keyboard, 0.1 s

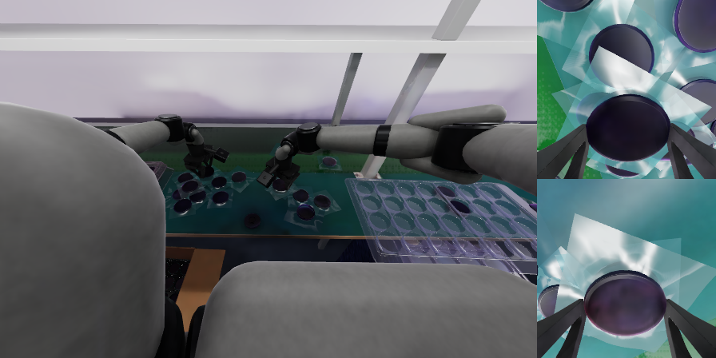R 49 467 439, -1 100 0, -76 -1 64, 62. L -248 457 497, 0 100 0, -19 0 -98, 60. Base. Camera 527, 0 71 70, 100 0 0

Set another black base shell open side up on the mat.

R> d20 r4 w1 x11 L> s1 x8
